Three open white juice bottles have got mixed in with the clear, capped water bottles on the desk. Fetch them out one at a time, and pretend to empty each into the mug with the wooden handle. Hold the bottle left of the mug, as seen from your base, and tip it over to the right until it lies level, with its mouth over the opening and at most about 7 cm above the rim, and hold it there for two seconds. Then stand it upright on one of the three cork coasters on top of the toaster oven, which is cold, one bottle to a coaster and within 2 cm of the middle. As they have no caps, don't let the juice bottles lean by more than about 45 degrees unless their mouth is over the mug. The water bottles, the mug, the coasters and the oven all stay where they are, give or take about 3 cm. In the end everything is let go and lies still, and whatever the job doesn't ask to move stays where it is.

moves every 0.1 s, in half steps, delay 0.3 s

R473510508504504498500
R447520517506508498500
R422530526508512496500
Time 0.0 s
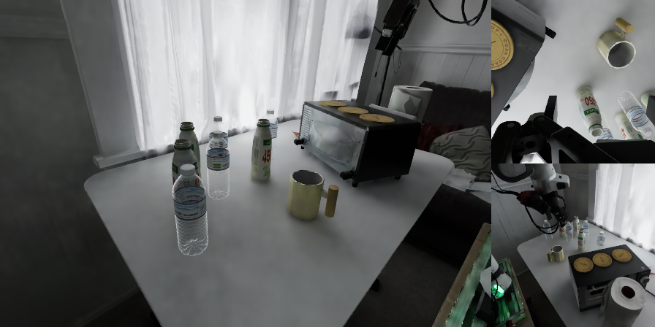C526 R574502400478598502440488421087e636422289

R406536529510512497500
R406538529508512498500
R406540531508514498500
R408540533508514500500
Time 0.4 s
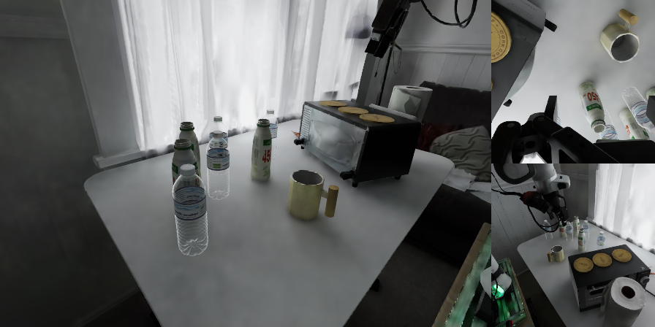C526 R567504402480598507438493422087e633421292

R412538531508514502500
R410540531510514503500
R410542531510514505500
R412542531510512505500
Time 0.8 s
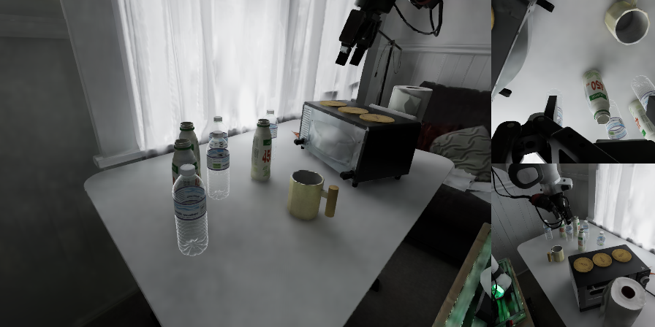C526 R554510406482597513434498425087e627418298

R414546531508512506500
R414550533510512507500
R416550533510512507500
R418556531512510509500
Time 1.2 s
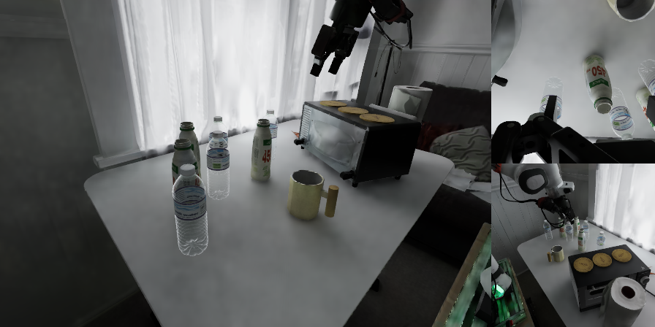C526 R542517410481596520430501429087e619417305

R422560532511510511500
R430558530511508511500
R449546523510506509500
R459542518509504511500
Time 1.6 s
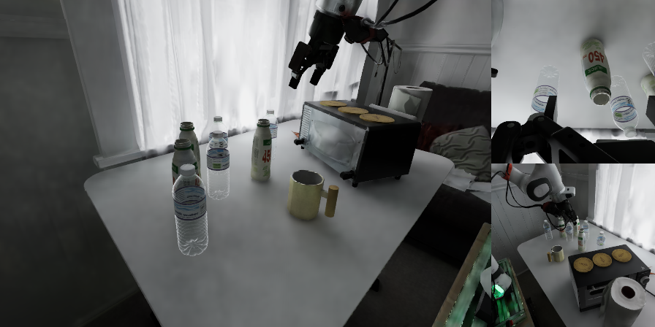C526 R531524413478594526427502432087e611416312

R467536514509504511500
R473534508509504511500
R476532505509504511500
R478528501507504510500
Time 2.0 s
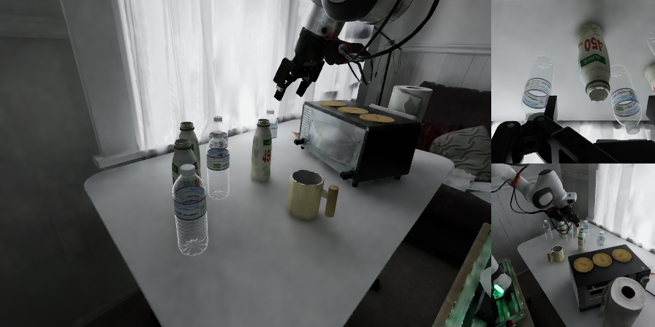C526 R525532417474592531425502433087e605417318

R480522501506502508500
R482520501506502508500
R484516501506504508500
R484518501506504508500
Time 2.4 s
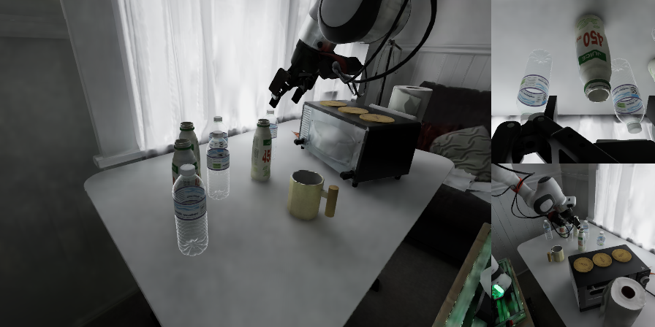C526 R523536417471589535425501434087e602418321

R486516499504504506500
R488510499
R490504499
R492500500
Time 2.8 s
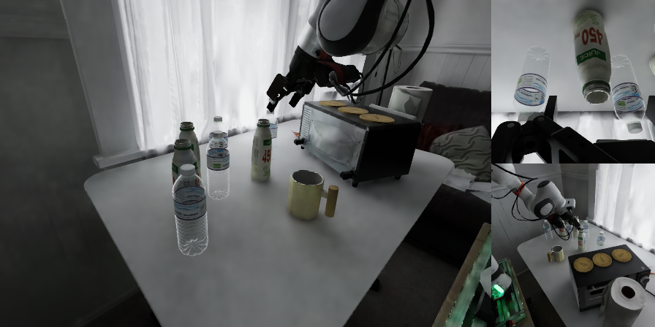C526 R521539418469587537424501435087e600418323

R492498500
R492498500
R494500500
hold
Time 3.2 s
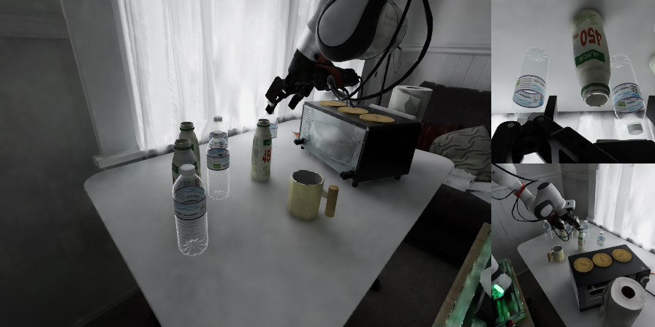C526 R521539418469587538424500435087e599419324

hold
hold
hold
hold
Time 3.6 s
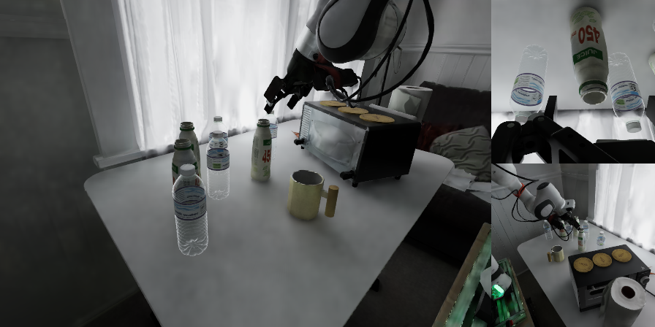C526 R520539418468587538423500436087e599419324

hold
R489524511
R479548525
R468572536
R461586546
R459594554
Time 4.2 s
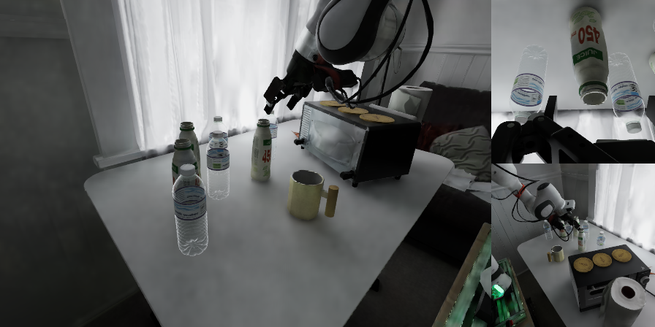C526 R519541418468587538424500436087e596420327

R463586554
R467576552
R471568548
R475550543
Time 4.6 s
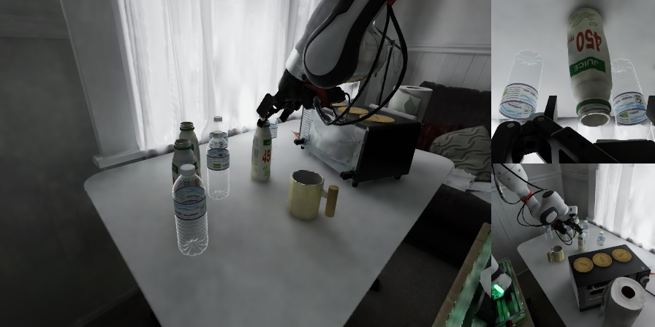C526 R515553422468587538424500435087e588425335

R480538535
R486522527
R493510522
R497502518
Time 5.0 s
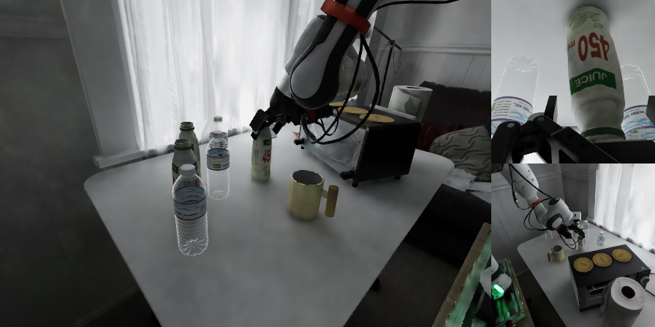C526 R511562426468587538424500435087e582430343

R499498516
R499496514500500500460
R499498512500500500460
R499500510500498500460
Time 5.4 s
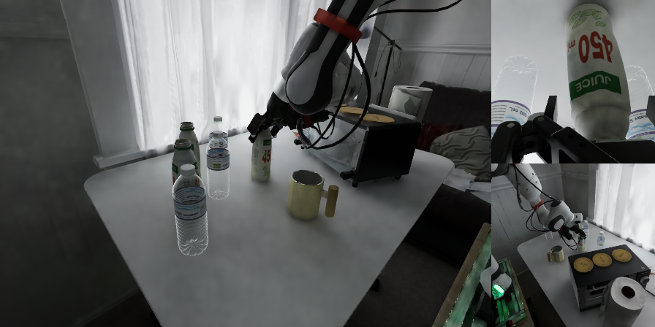C526 R510564427468587538424500435087e580432345

R502502508500498498460
R502504504500498498460
R502504500500500498460
R502482498500500498460
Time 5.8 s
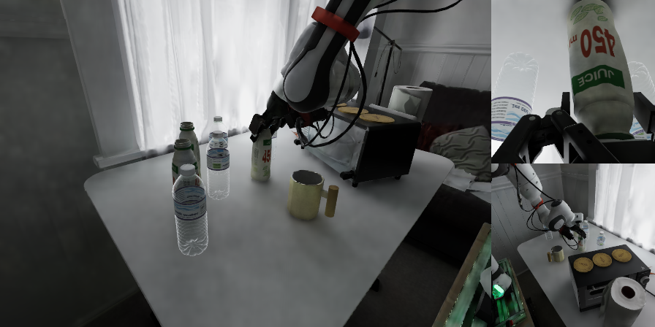C526 R510563429468586538423500436056e580432346

R502460496500500498460
R502426494
R502392492
R507404490
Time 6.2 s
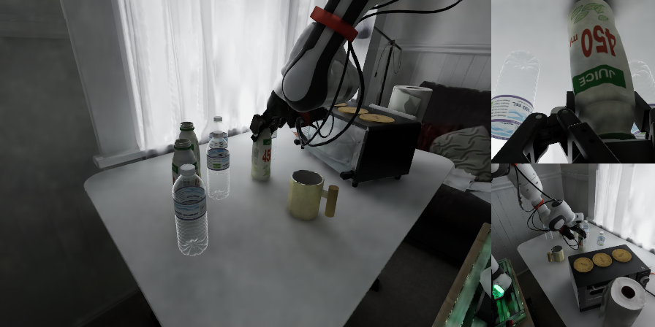C526 R510563429468586539424500435056e581431345

R509426486
R513458485
R515482483
R515492483
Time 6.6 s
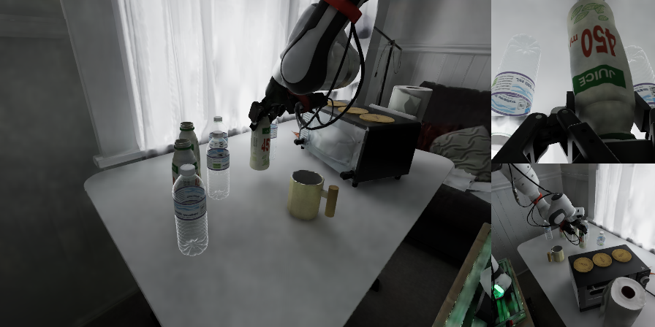C526 R508552431467586539424501435056e583428341

R515492483
R511490485
R509486488
R504488492
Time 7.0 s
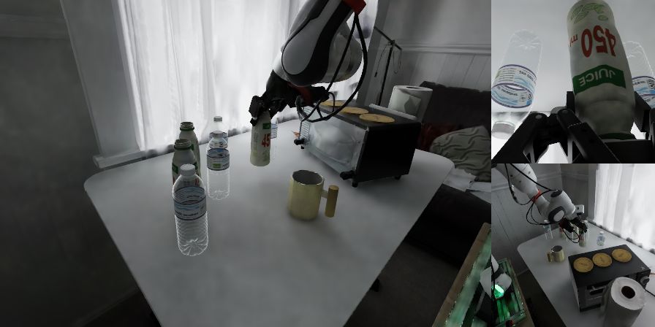C526 R509551430468586539424501435056e585427339

R502492496
hold
hold
R498506502
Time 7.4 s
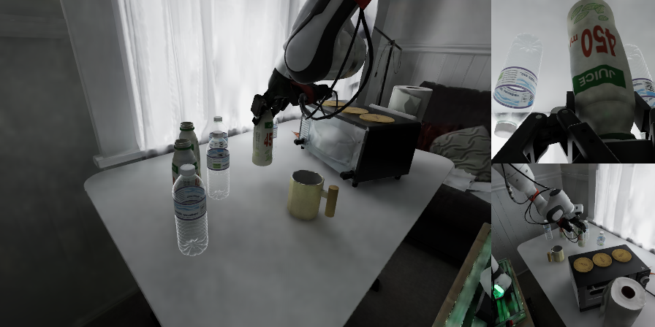C526 R510549428468587538424501435056e586426337

R498506504
R496504504
R496504504
R496504504
R496504504
R496504504
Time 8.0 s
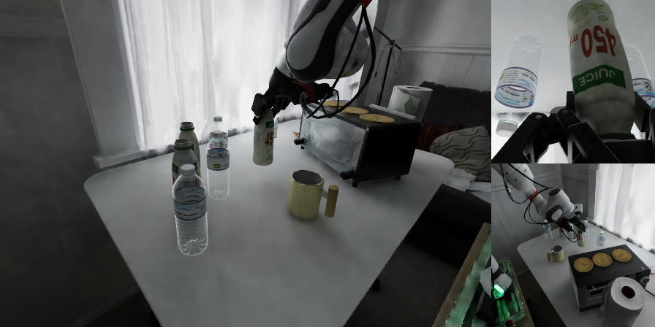C526 R511549428468587538424501435056e586425337

R492490492486506499490
R489474479472514498490
R495452452462522502490
R504428430460528504490
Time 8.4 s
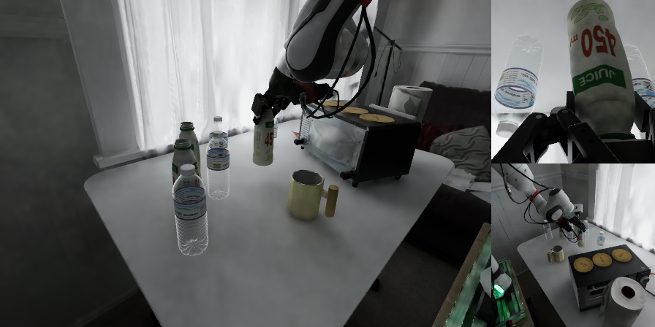C526 R511550428469587537423500436056e587425336

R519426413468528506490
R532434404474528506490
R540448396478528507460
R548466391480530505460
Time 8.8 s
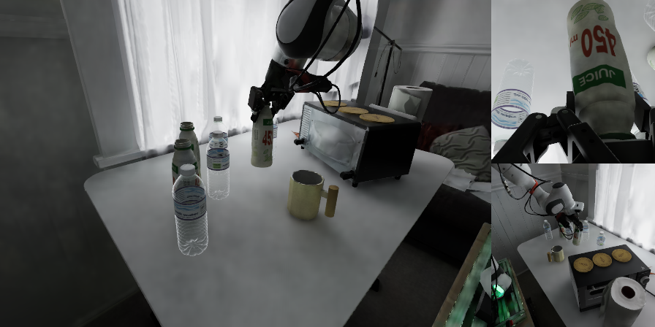C526 R509544420472593524416488448051e590423332

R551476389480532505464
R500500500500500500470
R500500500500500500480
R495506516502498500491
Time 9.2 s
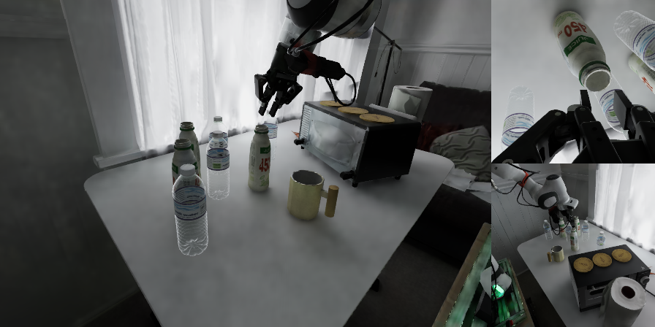C526 R513539408472595517409480463020e597419324

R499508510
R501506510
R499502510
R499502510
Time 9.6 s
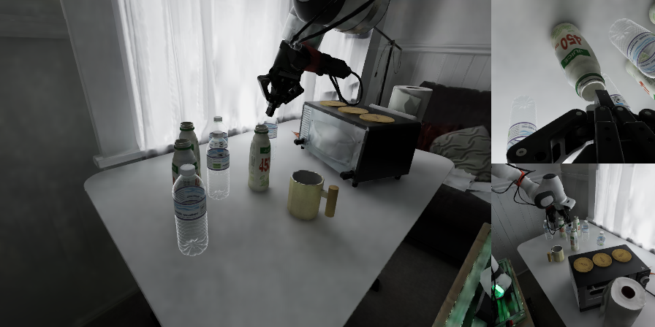C526 R513538406472595517409480463000e599418322

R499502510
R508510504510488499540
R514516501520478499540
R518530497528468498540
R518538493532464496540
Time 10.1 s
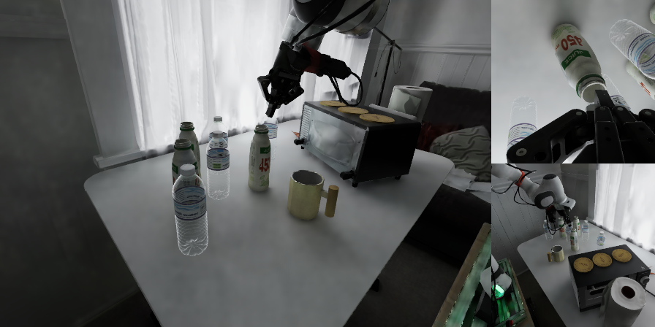C526 R513538407472594517409480463004e598418322

R512542493534460494540
R502542494534458494540
R494542498534458494540
R488540501534458494536
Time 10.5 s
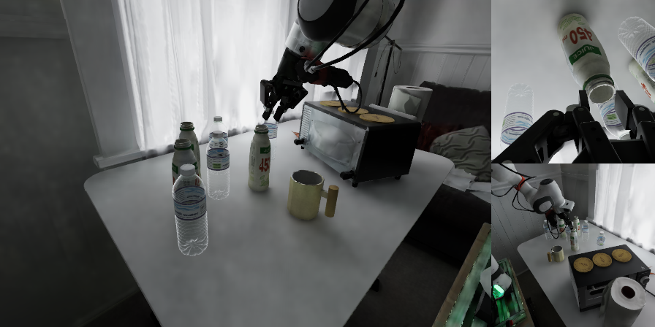C526 R515543408469592526415486448042e597419323

R479556511524468495527
R473570518516478497517
R471574524508486496508
R466572528506490498500
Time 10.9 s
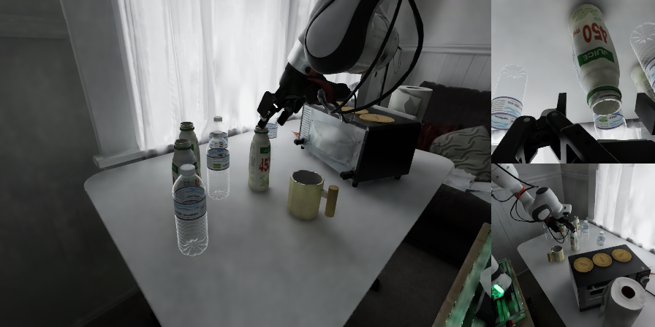C526 R514549409466588534425497433080e593421328

R464566532506492498500
R468550526504492500500
R473538522504492500500
R479522515504492500500
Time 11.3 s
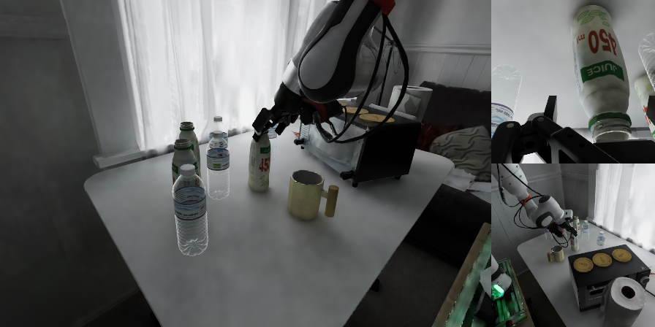C526 R511559412466587535427499431088e585425336

R483510509504492500500
R488500505504492500500
R490496501504492500500
R492496502504492500460
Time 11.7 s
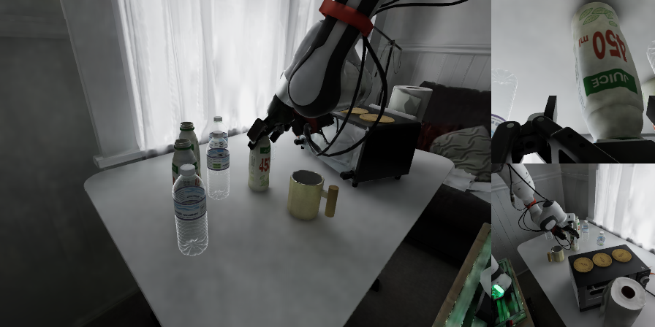C526 R509565414466587535427499431088e581429341

R494498500504492500460
R496498500504494500460
R498500500502496500460
R498500498502498500460
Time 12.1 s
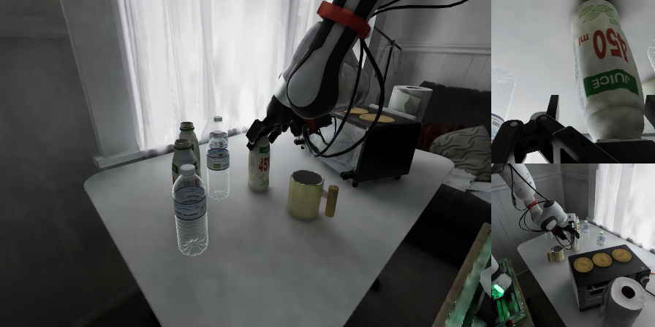C526 R508564415465587535429500430074e580430341

R498502498500498500460
R498480496500498500460
R500458496500498500460
R502424498500500500460
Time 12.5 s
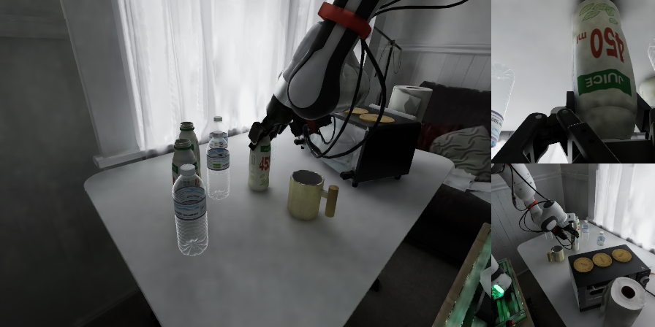C526 R508564415465587536429500429056e581430341

R504392496
R506406492
R511430489
R513460485
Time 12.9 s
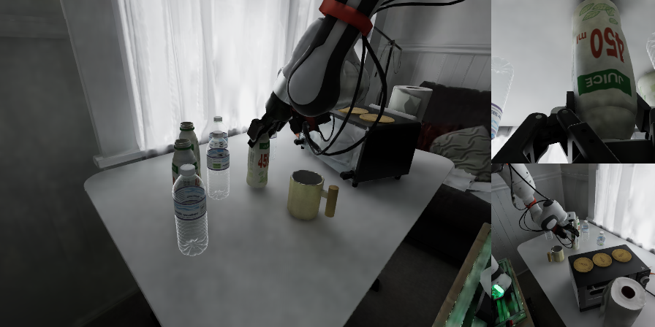C526 R506559416464586536430501429056e582428339

R515484483
R515494483496500496490
R515494483
R511490485
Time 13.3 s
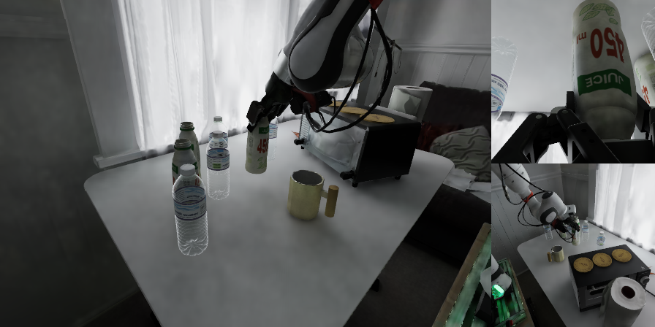C526 R506551416463585537430501429056e586425335

R509488488
R504490494
R502494498
hold
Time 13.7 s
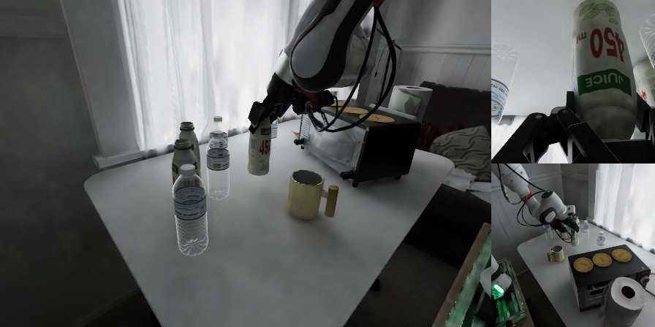C526 R507551415465587536430501428056e587424333

hold
R498504502
R498504502
R498504502
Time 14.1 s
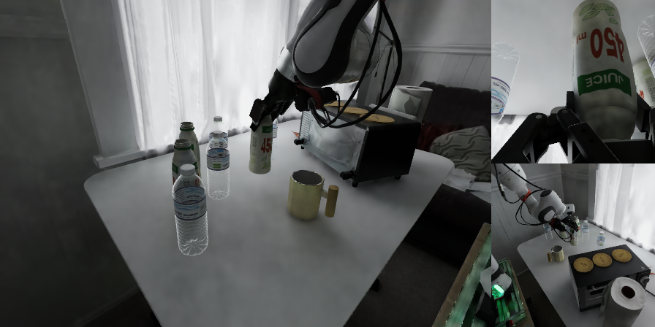C526 R508550414465587536430501428056e588423332

R498504502
R498504502
R498504502
R498504502
R492488504484508495490
R484472505471514490490
R488446493462522494490
R495420478460530500490
R515420453466536504490
R534430434472538506490
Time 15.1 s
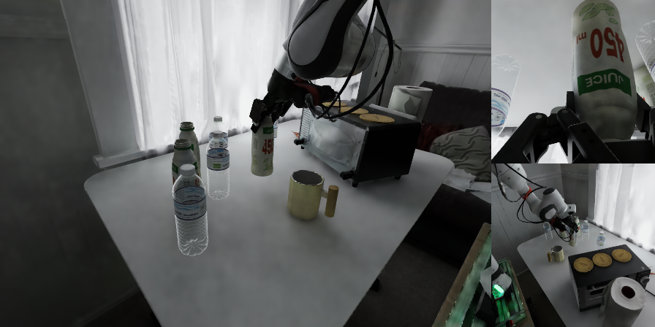C526 R508549414471592527426496432056e590422331

R540448436480534507490
R548464425482536505490
R557476417482540505490
R550482427484536503490
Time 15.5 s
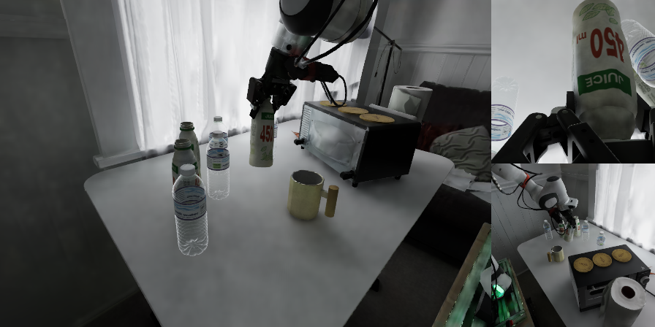C526 R509540408472594517417485447056e595419325

R555488423484538503490
R557494421482544503490
R548496439486536501490
R554506439486538501490
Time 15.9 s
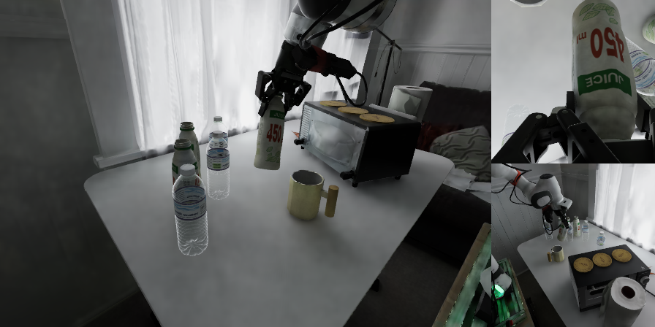C526 R515538398473595513409479463056e602417317

R560514439482542501490
R566526438478548501490
R568532438476552501490
R559532445474552500490
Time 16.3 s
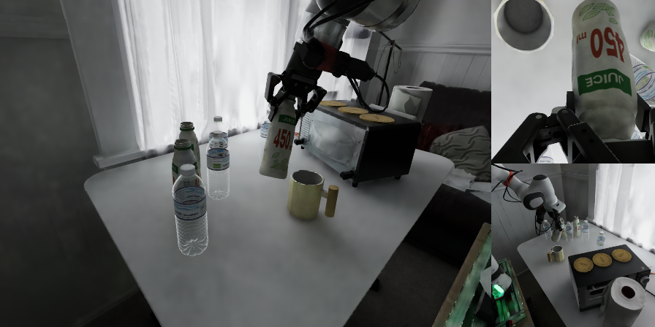C526 R521540388474596509405476483056e607416311

R551532453472550502490
R534524466470548504490
R519518475465546508490
R507512486463544510490
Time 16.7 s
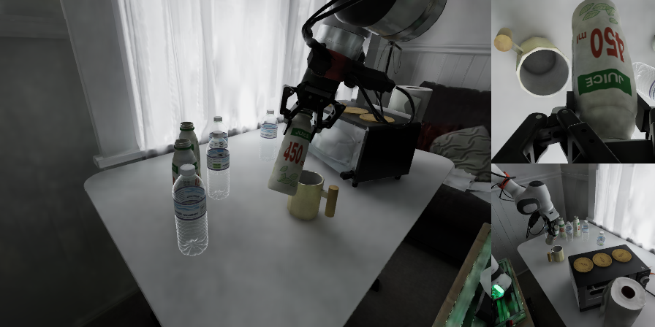C526 R529546379474597502404474509056e610416309

R498510494461540512490
R488510497457536514490
R480512499455534513490
R478516503455528515490
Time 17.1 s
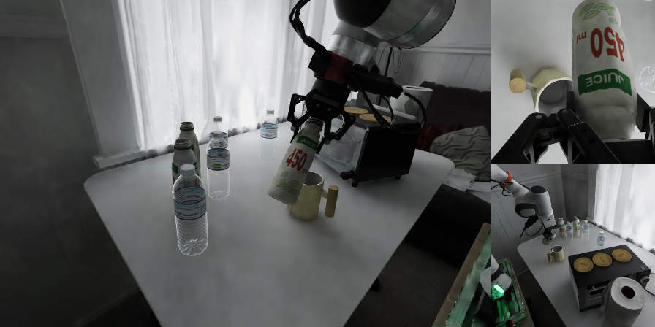C526 R532549375469595491410473534056e610416310

R478520507455526517490
R479522509455524517490
R479524511455522519490
R481528513455520519490
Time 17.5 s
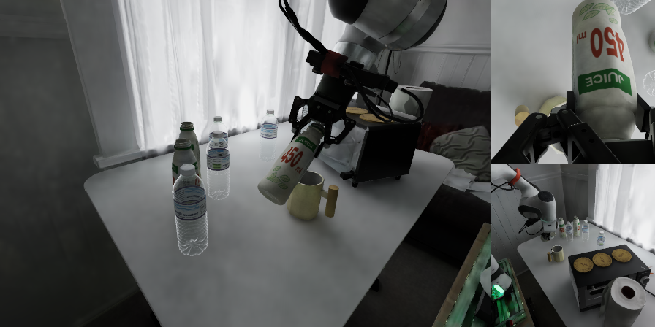C526 R529550372458587476419476554056e608416314

R483530515455520521490
R489532519457518522490
R493532522461516520490
R495530522467514516490
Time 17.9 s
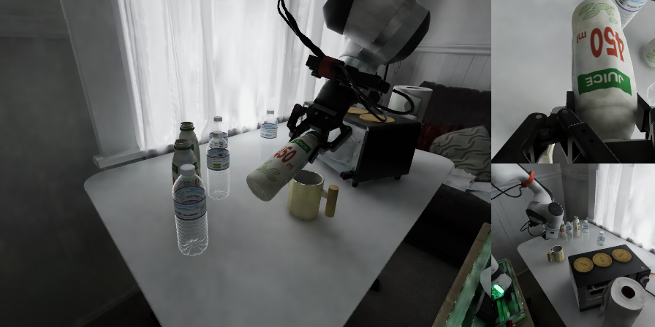C526 R526552370445575462429482568056e603418323

R495528522471512514490
R495526520473512514490
R497526518475512517490
R499524516477512513490
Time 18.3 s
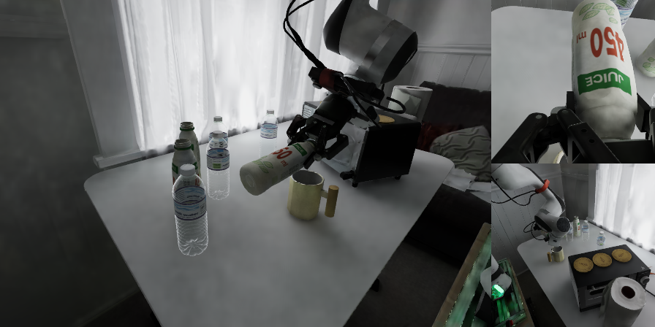C526 R525556371435561454436488576056e596421332

R503522516483508509490
R505516514490504503490
R503510512494502502490
R503504510
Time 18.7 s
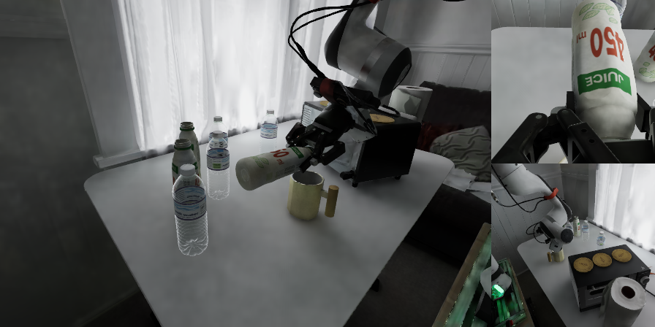C526 R524558372429551452440492580056e593424339

R506502508
R506504508
R508504506
R506504504
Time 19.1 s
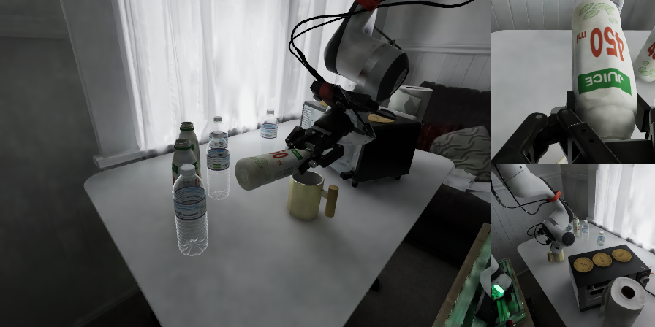C526 R524559372428550451441492580056e591426341

R504504502
hold
hold
hold
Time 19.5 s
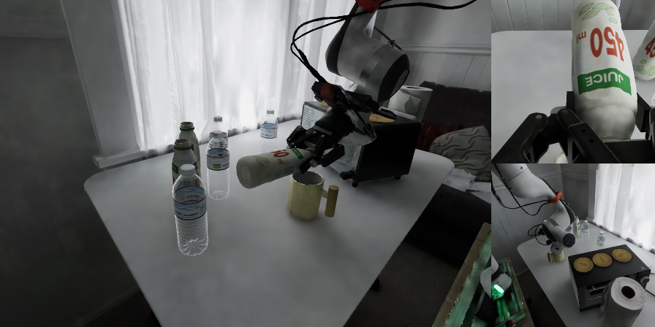C526 R524559374427549452442493581056e591426342

hold
R500500496
hold
hold
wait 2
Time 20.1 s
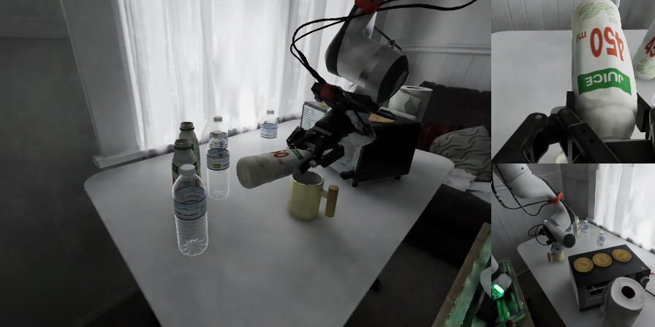C526 R524559373428549451441493581056e591426342

hold
hold
hold
hold
hold
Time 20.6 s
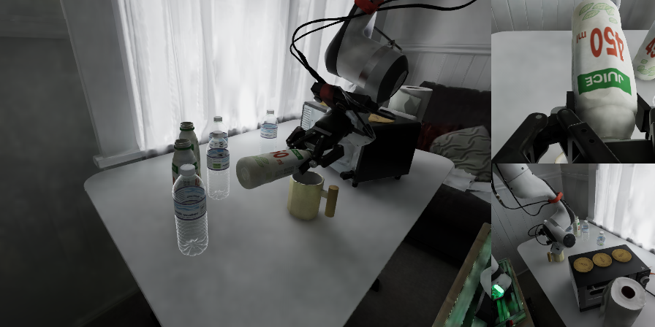C526 R524559373428549451441493581056e591426342

hold
hold
hold
hold
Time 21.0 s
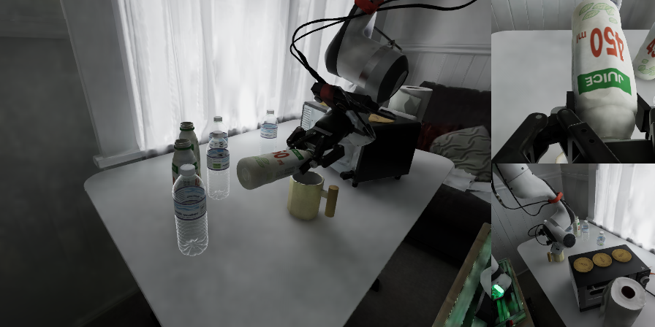C526 R524559373428549451441494580056e591426342

hold
hold
hold
hold
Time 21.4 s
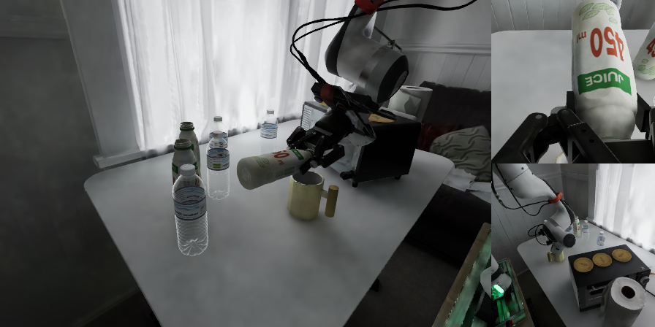C526 R524559373428549451441494580056e591426342

hold
hold
hold
hold
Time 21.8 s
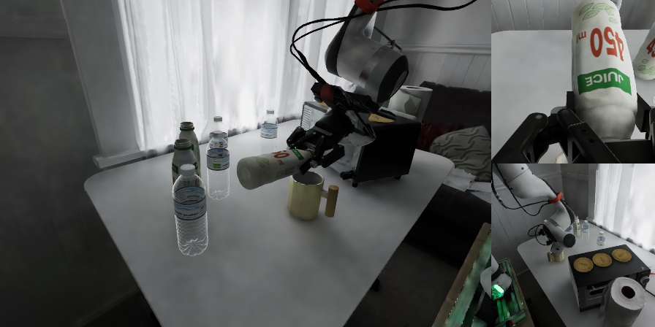C526 R524559373428549451441494580056e591426342

hold
hold
hold
hold
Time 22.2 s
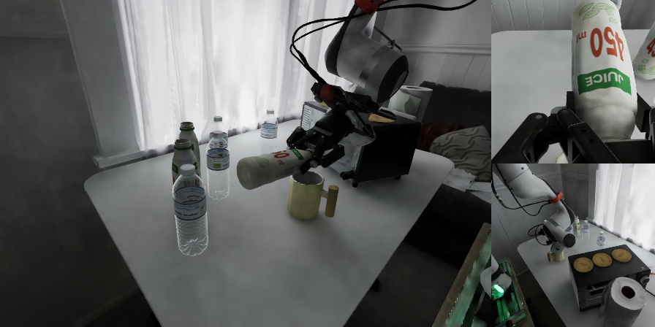C526 R524559373428549451441494581056e591426342

R502490498513494491490
R506482496525488481490
R506472494535482476490
R505462490540480474490
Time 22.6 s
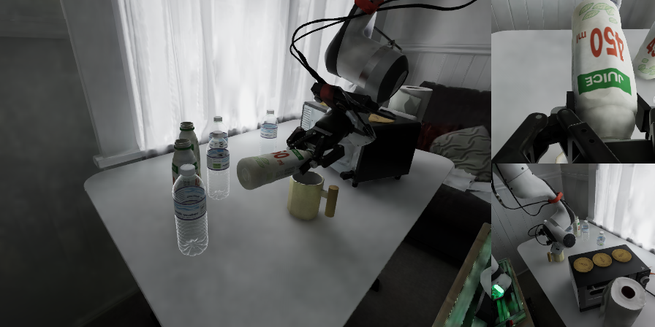C526 R525560374429550451441494580056e592425341

R505460486542482474490
R509462484543482476490
R513468485543482476490
R517474485543482476490
